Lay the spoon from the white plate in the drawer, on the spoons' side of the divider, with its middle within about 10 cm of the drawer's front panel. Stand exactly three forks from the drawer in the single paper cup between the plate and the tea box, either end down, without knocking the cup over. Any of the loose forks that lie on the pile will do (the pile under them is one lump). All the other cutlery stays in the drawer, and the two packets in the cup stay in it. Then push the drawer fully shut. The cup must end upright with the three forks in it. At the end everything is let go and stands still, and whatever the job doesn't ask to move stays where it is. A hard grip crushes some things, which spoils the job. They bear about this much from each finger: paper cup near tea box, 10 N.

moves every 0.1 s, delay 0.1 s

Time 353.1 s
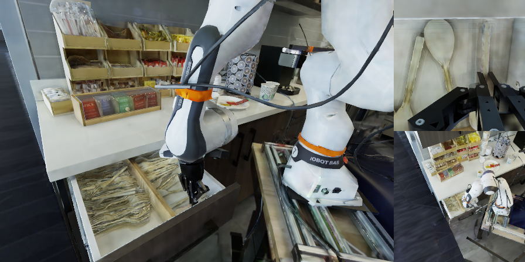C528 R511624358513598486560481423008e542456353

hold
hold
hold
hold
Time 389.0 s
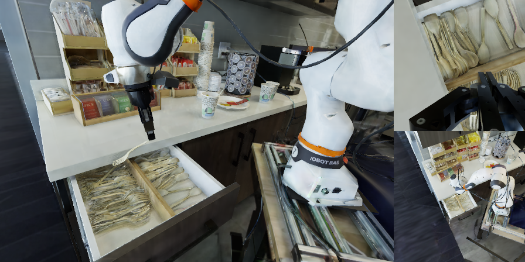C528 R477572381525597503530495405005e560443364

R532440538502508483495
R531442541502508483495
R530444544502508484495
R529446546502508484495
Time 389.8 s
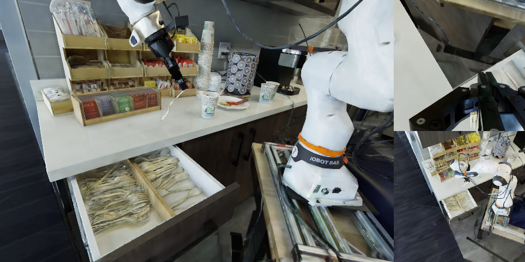C528 R499538409558581501510495401005e564441370

R522454551500505483495
R521456551500505483495
R517464547500504485495
R514471543500504487495
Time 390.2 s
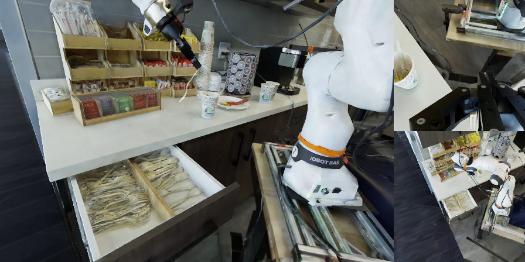C528 R509524425571571498501496400005e560443373

R512476539499503488495
R505484526498501492495
R505487527498501492495
R507487530498501492495
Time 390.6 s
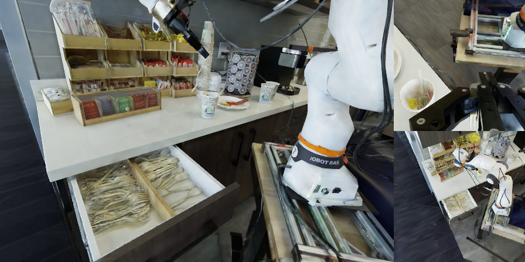C528 R514518435577563496496498400005e554446375

R511486536499502491495e479516516
R513490541498502492495e479517519
R514494543498502492495
R513497541497502493495
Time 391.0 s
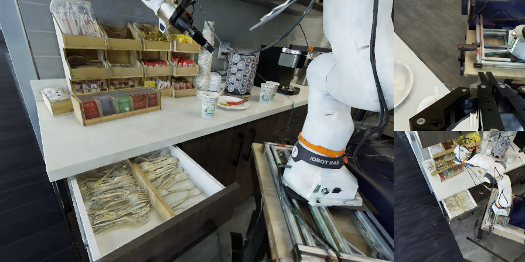C528 R520514447582556494492501400005e550450379

R507499531497501495495
R504500526497500495495
R502499523498500496495
R501499521498499496495
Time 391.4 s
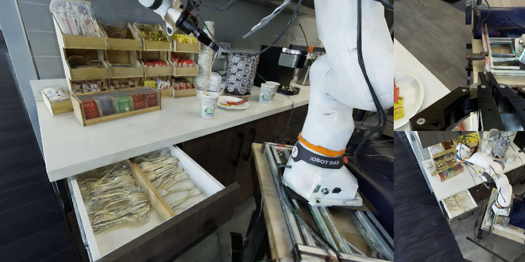C528 R524513456585552492490502401005e547453383

R501499519497499497495
R501500516497499498495
R500500513497500499495
R499501512497500499495
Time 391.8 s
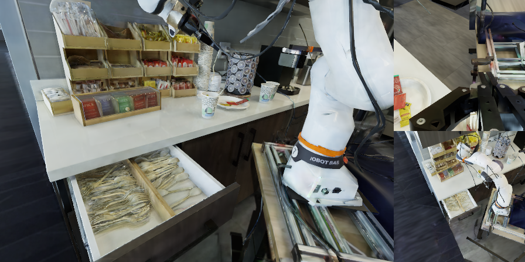C528 R527513461587549492489503401005e544455385

R498501511497499499495
R498501511497499499495
R498501510497499499495
R498501508496499499495
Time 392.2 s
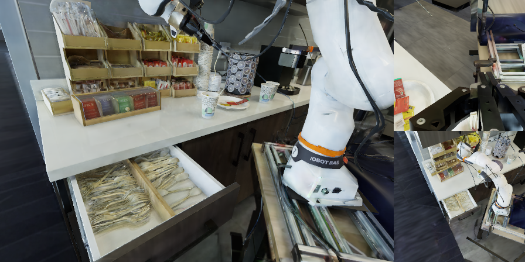C528 R528513464587548491488503401005e543457386

R497501505496499499495
R496501503496499500495
R495502502497499500495
R495502502497499501495
